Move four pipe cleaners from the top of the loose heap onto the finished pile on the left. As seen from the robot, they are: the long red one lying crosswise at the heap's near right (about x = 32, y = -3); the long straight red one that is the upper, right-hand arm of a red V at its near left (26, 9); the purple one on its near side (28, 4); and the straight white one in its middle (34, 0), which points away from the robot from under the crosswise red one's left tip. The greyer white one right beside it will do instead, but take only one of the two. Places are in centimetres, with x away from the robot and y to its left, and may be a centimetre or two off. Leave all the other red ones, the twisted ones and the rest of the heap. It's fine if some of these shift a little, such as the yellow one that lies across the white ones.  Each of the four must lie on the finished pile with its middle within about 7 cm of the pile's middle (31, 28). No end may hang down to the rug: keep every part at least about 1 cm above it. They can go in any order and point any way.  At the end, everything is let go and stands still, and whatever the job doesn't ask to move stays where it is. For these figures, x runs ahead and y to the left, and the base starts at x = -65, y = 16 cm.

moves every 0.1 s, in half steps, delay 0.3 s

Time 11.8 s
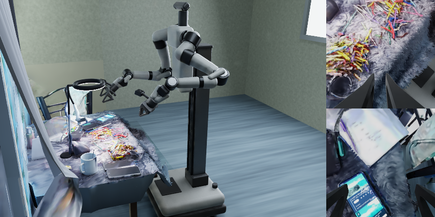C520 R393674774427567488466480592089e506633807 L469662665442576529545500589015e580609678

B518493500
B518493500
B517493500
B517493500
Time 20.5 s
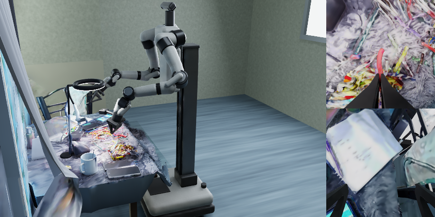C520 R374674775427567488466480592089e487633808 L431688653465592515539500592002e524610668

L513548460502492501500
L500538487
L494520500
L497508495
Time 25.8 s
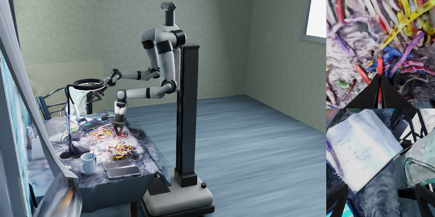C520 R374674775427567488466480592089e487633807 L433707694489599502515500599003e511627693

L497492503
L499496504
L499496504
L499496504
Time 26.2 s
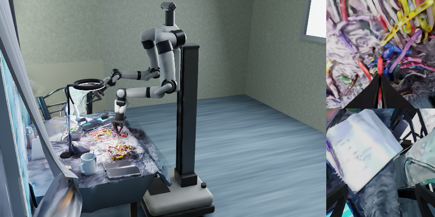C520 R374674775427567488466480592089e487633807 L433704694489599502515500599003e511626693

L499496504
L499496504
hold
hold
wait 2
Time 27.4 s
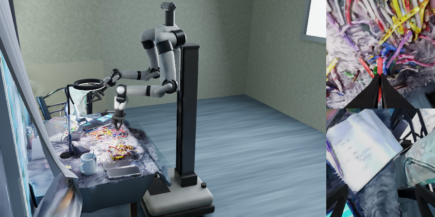C520 R374674775427567488466480592089e487633807 L432696695485599505517498598003e513624688

L506482359497508503500
L505486361498508499500e500424422
L506490359497506495500e484424434
L506490353494506492500
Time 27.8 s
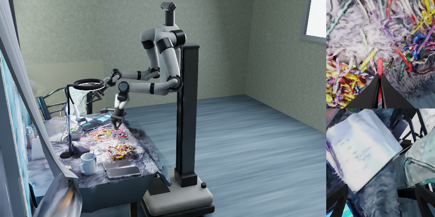C520 R374674775427567488466480592089e487633808 L433689671480598506523499597003e518615674

L503514381492506491500
L500534410494504492500
L498542461
L495538496
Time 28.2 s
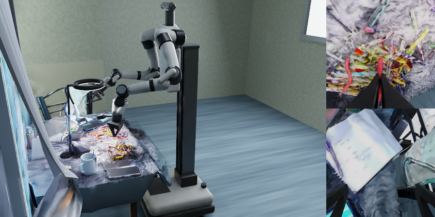C520 R374674775427567488466480592089e487633808 L435689643485599504527500596003e514604664

L493522508
L497510501
L499502496497500501514
L502502494497500501510
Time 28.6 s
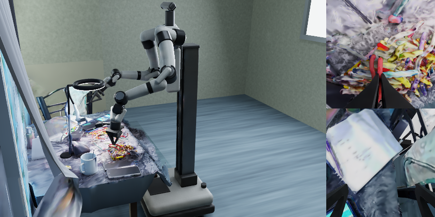C520 R374674775427567488466480592089e487633808 L434696640487599505527499596003e509603665

L499502496500500500505
L501502496
L500500494
hold
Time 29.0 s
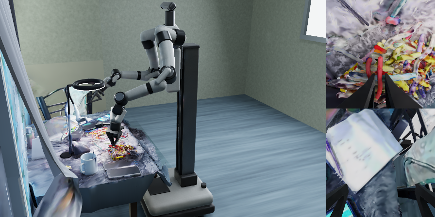C520 R374674775427567488466480592089e487633808 L435696640487599505527499596012e509603665

hold
L500476500
L499450502
L493448548501506503500
L489464591501510504500
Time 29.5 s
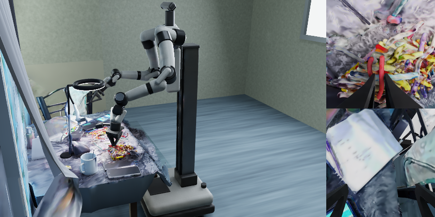C520 R374674775427567488466480592089e487633808 L435695639488599504528499596012e510603665

L487496630503514505505
L494520645505514504505
L490520646505512504505
L484514646504514506500
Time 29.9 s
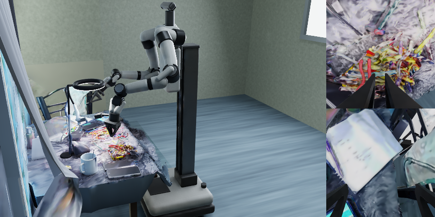C520 R374674775427567488466480592089e487633807 L431686653484599504534502594014e513603664

L479514642504514508500
L481516637504514506500
L485534617503510499500
L486550594497508495500
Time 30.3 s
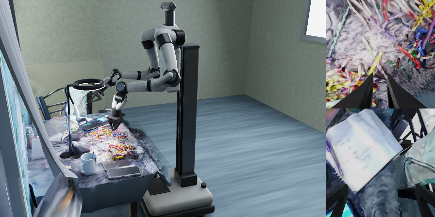C520 R374674775427567488466480592089e487633807 L429690682481598509543500590018e512611672

L491550554494504494500
L492536531496502494500
L491514510
L492500499
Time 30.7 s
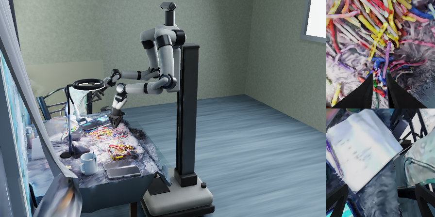C520 R374674775427567488466480592089e487633807 L428700703485598511549498587018e507617680

L494496498
L496498499
hold
L494508500499500502495
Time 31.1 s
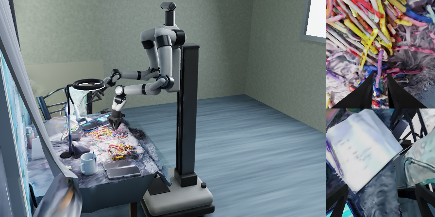C520 R374674775427567488466480592089e487633807 L427702703486599509549499587018e504618683

L491518503499500502495
L492524506500500500493
L491522508
L492516506
L494510504
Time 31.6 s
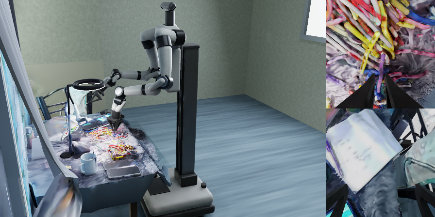C520 R374674775427567488466480592089e487633807 L425705704486599509549499587012e503619684

L495508503
L497506501
L498504499
hold
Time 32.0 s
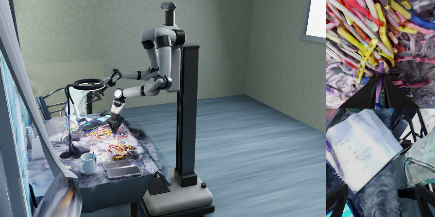C520 R374674775427567488466480592089e487633807 L425708705486599509549499587010e502619686

L498502499500500500495
L498500499500500500495
L498500499500500500495
hold
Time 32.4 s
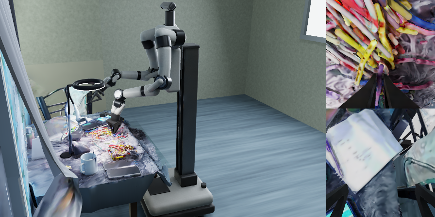C520 R374674775427567488466480592089e487633807 L424708705486599509549499587005e502619687

hold
hold
L500496500500500500506
L500490500
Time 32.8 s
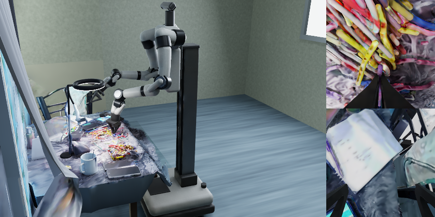C520 R374674775427567488466480592089e487633807 L424708705486599509549499587003e501619687

L500484500
L500478500
L502486501
L504494499
L506498502
L506498502
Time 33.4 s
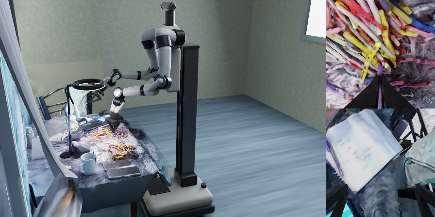C520 R374674775427567488466480592089e487633807 L423705704485598508549500587003e502619686

L503498503
L503500503
L503500503
hold
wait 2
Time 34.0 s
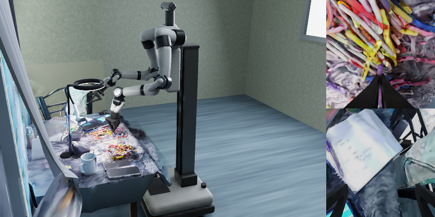C520 R374674775427567488466480592089e487633808 L424705704485599508549500587003e502618685

hold
L501474498501500503500
L501450498
L507440454503494505500
L514440412504488508500
L525460365499482504500
L533482359497482497500
L535492366498484493500
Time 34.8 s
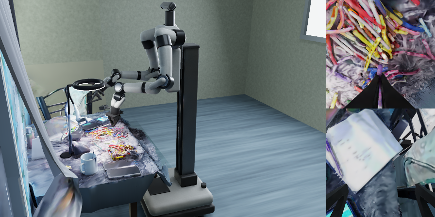C520 R374674776427567488466480592089e487633808 L424693698480597511546499589003e507616679

L529492364498486493500
L528494356495488488500
L527496353493488483500
L518512373492490485500
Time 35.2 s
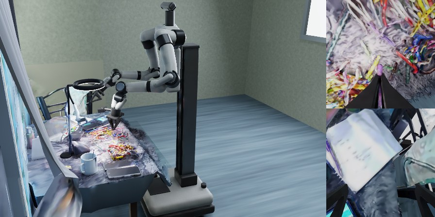C520 R374674775427567488466480592089e487633808 L430689671482598508535499594003e512609669

L509526394493492489500
L506540449498496493500
L498544493
L492526512
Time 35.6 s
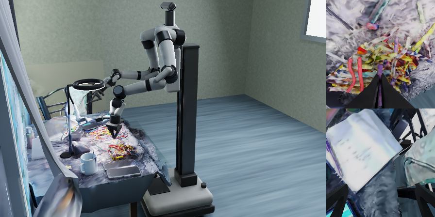C520 R374674775427567488466480592089e487633808 L435692643493600501527501596003e509602665

L496510507
L497502501500502500514
L498500499500502500510
L499500497500502500506
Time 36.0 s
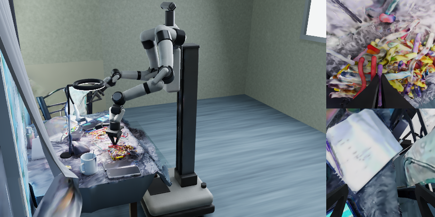C520 R374674775427567488466480592089e487633808 L435697642494600502527500596003e506603667

hold
hold
hold
hold
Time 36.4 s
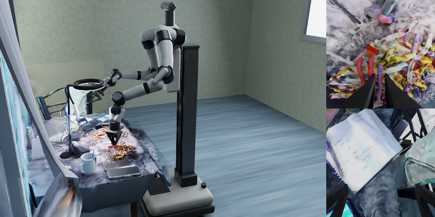C520 R374674775427567488466480592089e487633808 L435697642494600502528500596012e506603667

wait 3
L497478501503500509500
L497456503505498518500
L488450532506490521500
L481460563506482519500
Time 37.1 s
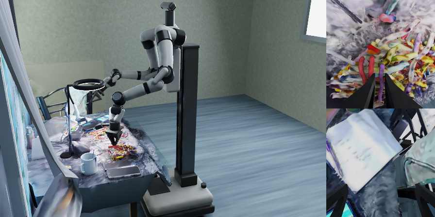C520 R374674775427567488466480592089e487633808 L435696643492600504528499596012e508604666

L467486609510476514504
L460508630511472510504
L450512639512472508505
L446508638511472510500
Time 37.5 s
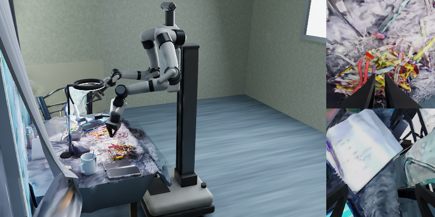C520 R374674775427567488466480592089e487633807 L430686651477597504516500599013e514609669

L444502631509472511500
L447502630509472511500
L452508627508472507500
L454510622509470503500
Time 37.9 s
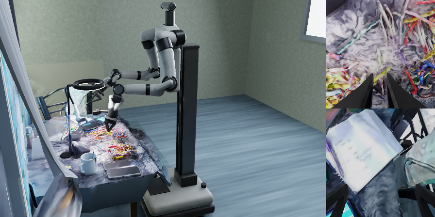C520 R374674775427567488466480592089e487633807 L419689678470595505497494600017e509623688

L464532602510476489500
L473550582512480477500
L481542544508486477500
L482522523506492483500
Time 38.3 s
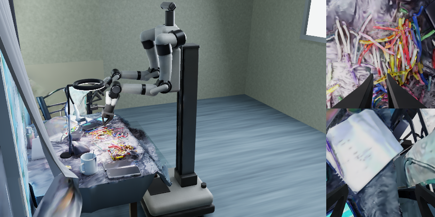C520 R374674775427567488466480592089e487633807 L410693702469595505478488597017e499629711

L485506508503496492500
L494498498
L499498496
L504500495
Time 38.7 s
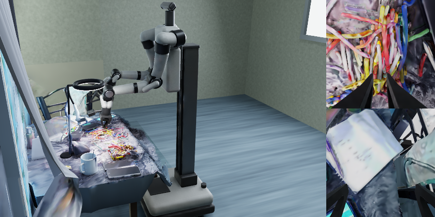C520 R374674775427567488466480592089e487633807 L408700709482598508471487595017e489625719

L504500495
L504500495
hold
hold
hold
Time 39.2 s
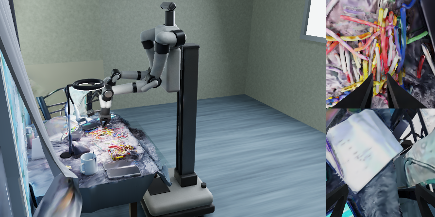C520 R374674775427567488466480592089e487633807 L408700708482598508470487595017e487624719

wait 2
L494508498500500500495
L491518497500500500495
L490522499500502500494
L489518503
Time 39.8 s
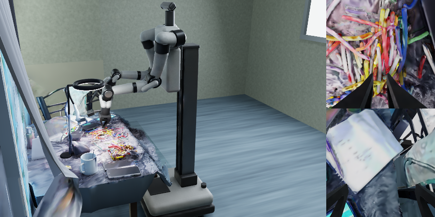C520 R374674775427567488466480592089e487633807 L408700708482598507470488595016e487624718

L489512503e484490511
L491510503e487492515
L492506512
L496508513
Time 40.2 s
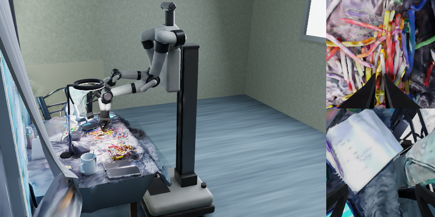C520 R374674775427567488466480592089e487633807 L407704706482598505470490595011e485623718

L497506509
L497504508
L497502508502500501495
L497502508502500501495
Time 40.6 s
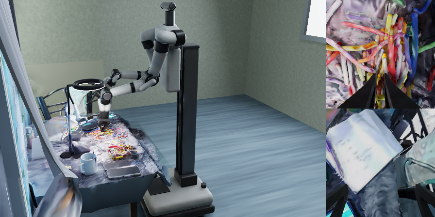C520 R374674775427567488466480592089e487633807 L406705706482598506470489595011e483622719

L498502506502500501495
L501502504
hold
hold
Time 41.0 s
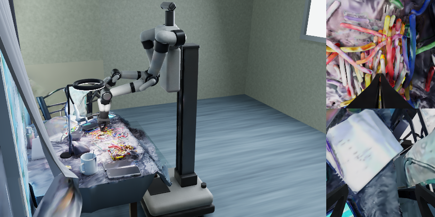C520 R374674775427567488466480592089e487633807 L405705707482598506470489595000e483622719

hold
L499496504
L499490504
L498484506
L497480509
L495484509
L499492502
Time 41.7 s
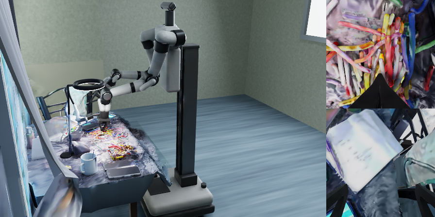C520 R374674775427567488466480592089e487633807 L406705707482598507469488594000e483622720

L503498497
L503498497e499500510
L501498496e499500510
L499498504
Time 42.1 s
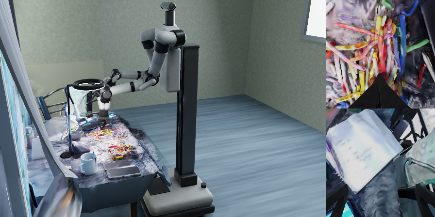C520 R374674775427567488466480592089e487633807 L405703709481598508470487594000e483622721

L500498500
hold
hold
L504484493500500500515
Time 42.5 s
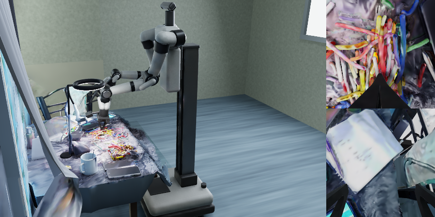C520 R374674775427567488466480592089e487633807 L405703709482598507470488595000e483622722

L509470492500500500515
L516470476499502502540
L527484463500502500533
L530498461499500497533
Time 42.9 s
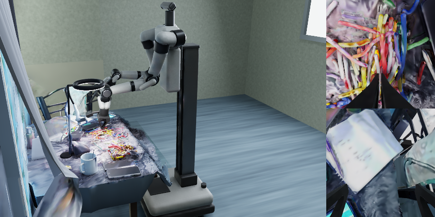C520 R374674775427567488466480592089e487633807 L405699708482598507469488594012e485623721

L524500472499500497518
L511500491502500501509
hold
hold
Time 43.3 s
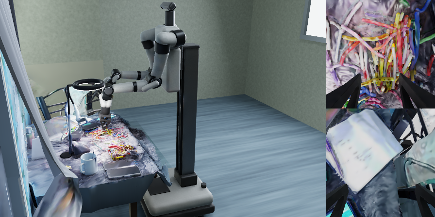C520 R374674775427567488466480592089e487633807 L410697701482598506470489595057e488625718

hold
hold
hold
hold
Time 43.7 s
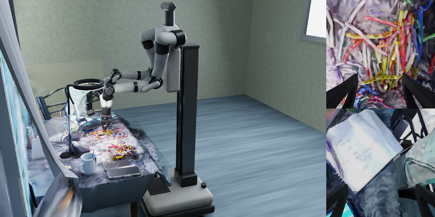C520 R374674775427567488466480592089e487633807 L410697701482598507470488595058e489626718

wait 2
L496508520500498500495
L492516537500496500495
L492518544499496497491
L496518539499496497491
L496508518498498499491
